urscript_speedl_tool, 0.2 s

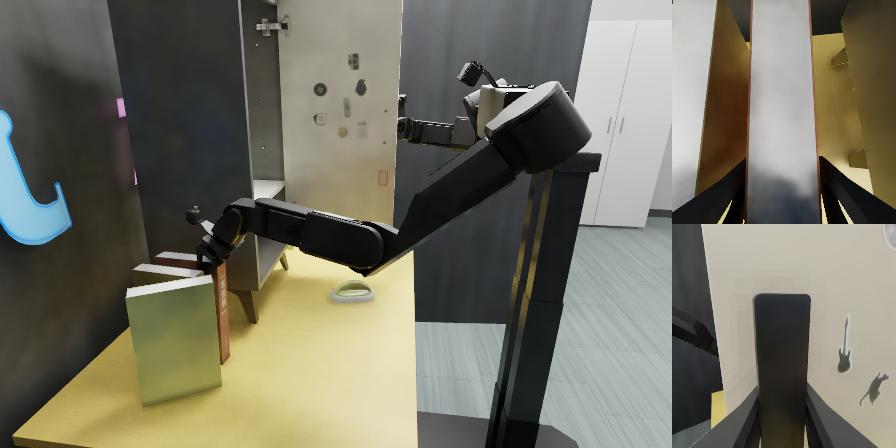R 155 174 1370, -57 -17 -81, -82 0 57, 29. L -308 449 935, -56 82 11, 24 3 97, 51. Camera 698, 0 34 94, 100 0 0

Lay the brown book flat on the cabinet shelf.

speedl(in_tool([0.005, 0.009, -0.023, 0.04, -0.03, -0.01]), a=5) # right
rq_move(197) # right
speedl(in_tool([-0.006, -0.001, 0.004, 0.01, 0.00, -0.01]), a=5) # left
rq_move(125) # left
